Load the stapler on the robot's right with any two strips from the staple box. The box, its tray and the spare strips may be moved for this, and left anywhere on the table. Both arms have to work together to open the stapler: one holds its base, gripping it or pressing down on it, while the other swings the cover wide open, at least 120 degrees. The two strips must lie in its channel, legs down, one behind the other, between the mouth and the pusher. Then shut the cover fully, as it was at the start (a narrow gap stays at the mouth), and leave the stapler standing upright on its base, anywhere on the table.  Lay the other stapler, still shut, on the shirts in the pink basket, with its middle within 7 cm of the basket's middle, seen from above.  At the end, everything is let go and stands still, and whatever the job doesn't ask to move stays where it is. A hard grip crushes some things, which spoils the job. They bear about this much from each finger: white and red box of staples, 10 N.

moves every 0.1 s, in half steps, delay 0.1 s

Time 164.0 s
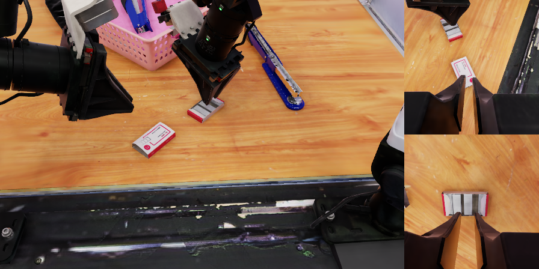C547 R502602369469592525565501576019 L474579341580544540545499411008

hold
R502500504
R506500506500504500500
R506510506
R504518506
R504522504
R502524502
R502528504
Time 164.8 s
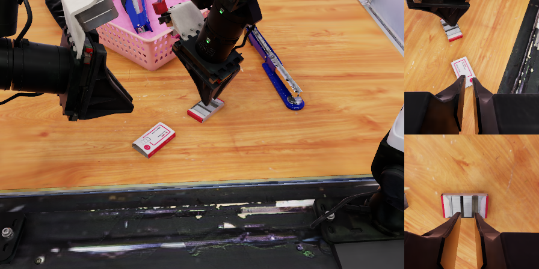C547 R501603369468591526565501576019 L474579341580544540545499411008

R502528502
R504532502
R504534502
R506532500496500496500
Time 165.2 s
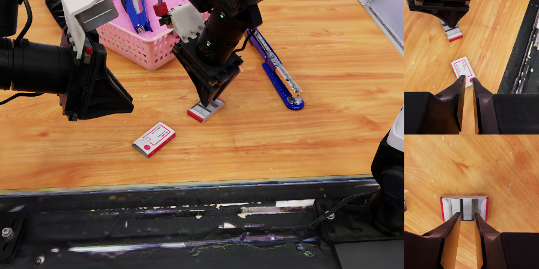C547 R501605370467590528565501576019 L474579341580544540545499411008

R506528500496500496500
R506522500
R504520500
R506520500496500496500
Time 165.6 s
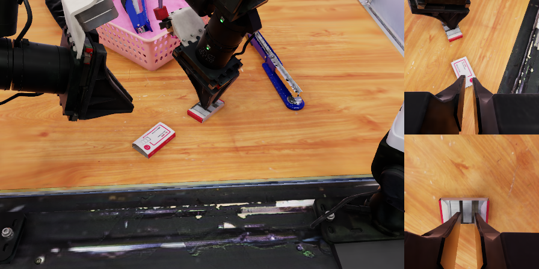C547 R501606370467590528565501576019 L474579341580544540545499411008

R506520500496500496500
R506518500496500496500
R506512500
R506512498
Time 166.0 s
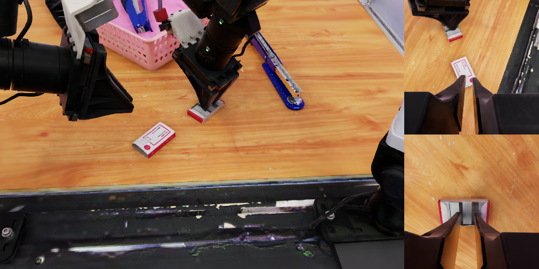C547 R501607370468591527565501576019 L474579341580544540545499411008

R506512498
R506510498
R504510498
R506510498
R506510498
R506510498
R506510498
R506510498
R506500498
R504488498
R506476498
R506466498
R504466498
R502468502
R498470506
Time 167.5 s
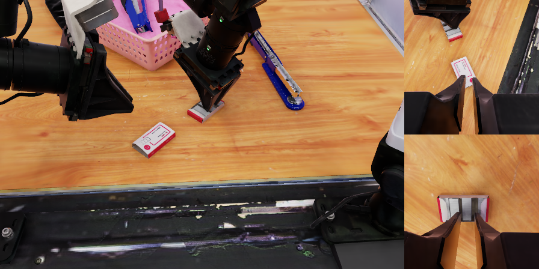C547 R502606369470592525566501576019 L474579341580544540545499411008

R496470506
R495470508
R493470508
R493472508
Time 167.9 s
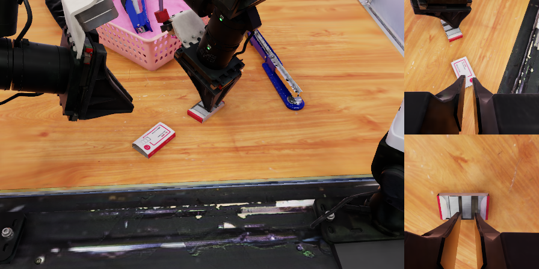C547 R502606369470592524566501575019 L474579341580544540545499411008

R496476506
R498482504
R500488502
R500494502
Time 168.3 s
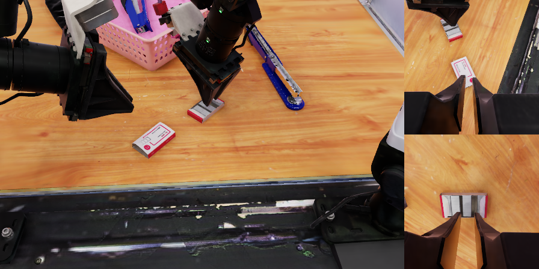C547 R502603369469592526566501575019 L474579341580544540545499411008

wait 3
R496502498
R494502494500498500500
R494512494
R494520494
R496524496
R496530496
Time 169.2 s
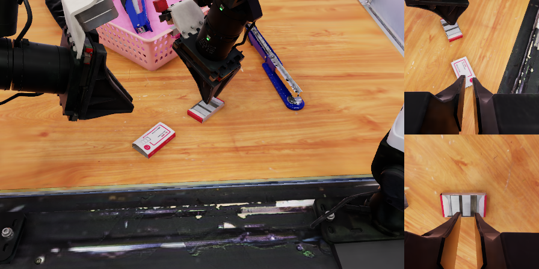C547 R502602370469591526566501575019 L474579341580544540545499411008

R498536494
R501538492
R503542490
R503544492
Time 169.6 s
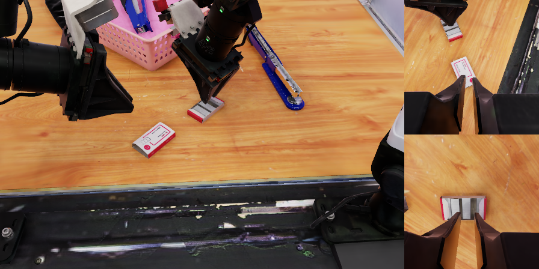C547 R501603370467590528566501575019 L474579341580544540545499411008

R503544490496498496500
R503542490494498496500
R503536488494498496500
R503534488494498496500
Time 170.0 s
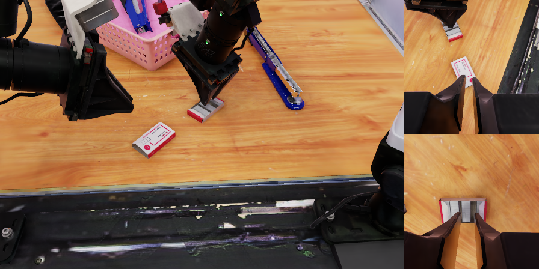C547 R501604371467590528566501575019 L474579341580544540545499411008

R503532488496498496500
R503532488496498496500
R505530488496498496500
R503520492
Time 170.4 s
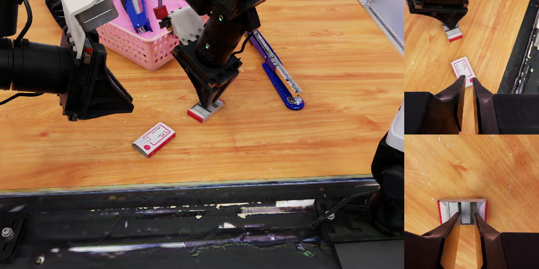C547 R501607370468591527566501575019 L474579341580544540545499411008

R500512494
R500510494
R500510494
R500510494
R500510494
R500510494
R500510494
R500510494
R500512494
R500510494
R500500494
R500488494
R500476494
R500466494
R500466494
R500468494
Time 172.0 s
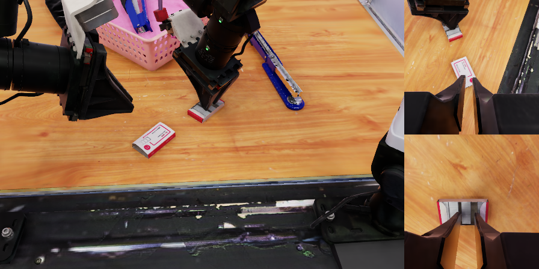C547 R502606370469592526566501575019 L474579341580544540545499411008

R496468498
R496468500
R494468502
R494468502
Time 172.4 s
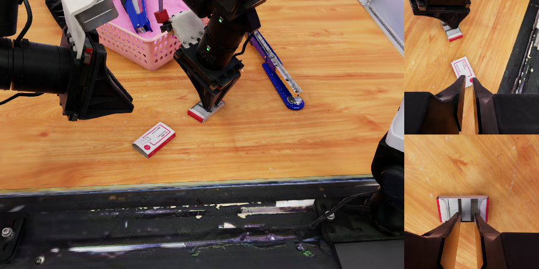C547 R502606369470592525566501575019 L474579341580544540545499411008

R492468503
R492474503
R496482504
R500494502
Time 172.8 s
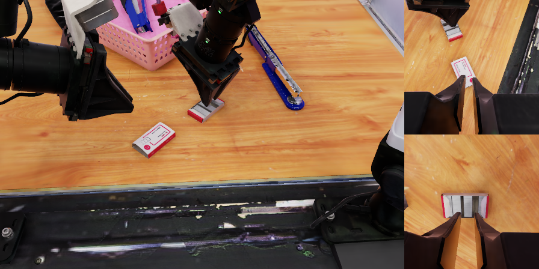C547 R501603369469592526565501576019 L474579341580544540545499411008

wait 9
R502504504500502500500
R505502508500504500500
R506512506
R504520506
R502524504
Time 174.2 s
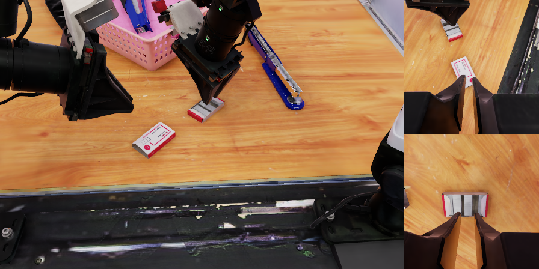C547 R501602369469591526565500576019 L474579341580544540545499411008

R504530502
R508538499
R510540497494502496500
R512544495494502496500
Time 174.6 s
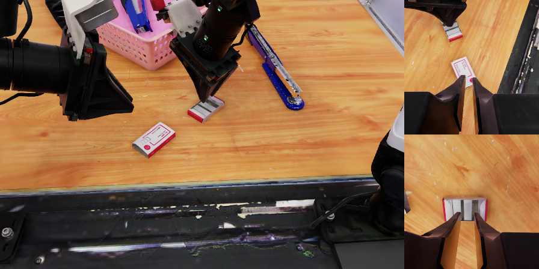C547 R500602370467590528565500576019 L474579341580544540545499411008

R512542495494502496500
R512536495
R512532495
R512528495
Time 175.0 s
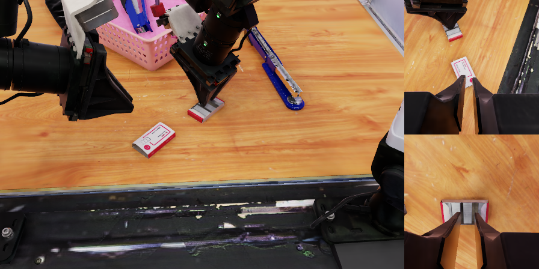C547 R500605370468591527565500576019 L474579341580544540545499411008

R513528493
R515528493494502496500
R515528493494502496500
R515526493494502496500
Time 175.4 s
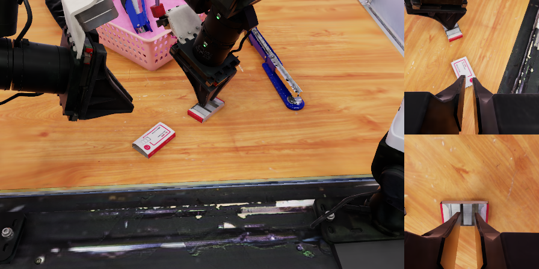C547 R501606370468591527565500576019 L474579341580544540545499411008

R508514497
R506512496
R506512496
R506510496
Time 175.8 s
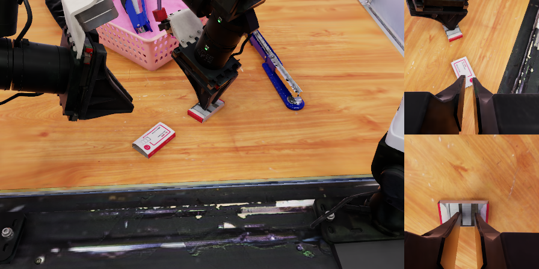C547 R501607370468591526565501576019 L474579341580544540545499411008

R506510496
R506510496
R508510497
R506510496
R506510496
R506510496
R506510496
R506498496
R506488496
R506476496
R506466496
R506466496
R506468496
R502468498
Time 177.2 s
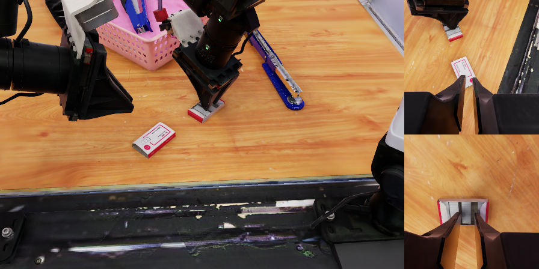C547 R502606370469592525565501576019 L474579341580544540545499411008

R500466502
R500466502
R498466502
R496468504
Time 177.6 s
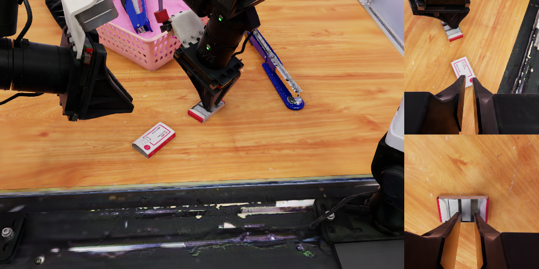C547 R503606369471593523566501575019 L474579341580544540545499411008

R491470507506500504500
R491478507506500506500
R494490504
R496500502
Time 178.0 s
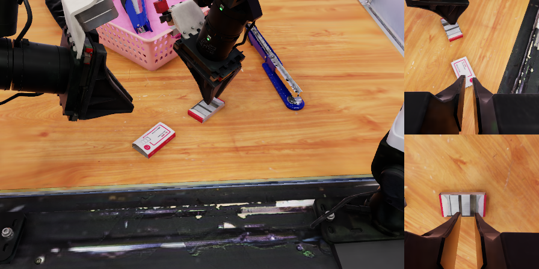C547 R502602370470592526566501575019 L474579341580544540545499411008

R496504500
R498506500
R498506500
R498506500
R498504500
R498504500
R498506498
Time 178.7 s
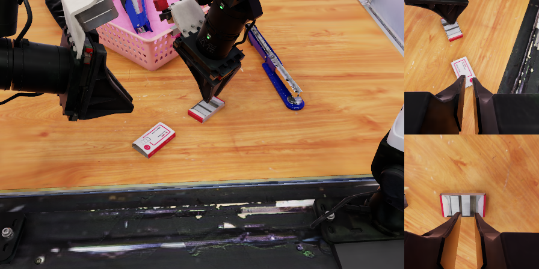C547 R502602370469591526566501575019 L474579341580544540545499411008

R500506498
R502506496
R502506496
R504506496
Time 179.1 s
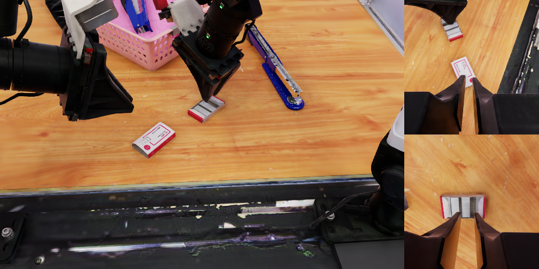C547 R501602370469591527566501575019 L474579341580544540545499411008

R504506496
R501506492
R495506490498496498500
R495504490
R496502494
R496502494
R496504494
R496504494
R496502494
R496502494
R496502494
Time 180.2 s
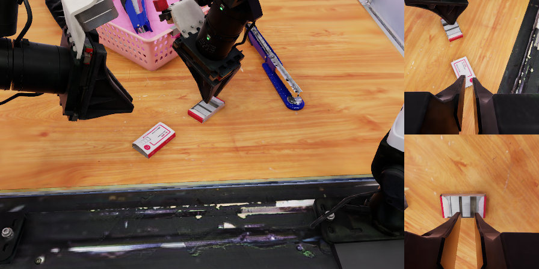C547 R502602370469591526566501576019 L474579341580544540545499411008

R498502496
hold
hold
hold
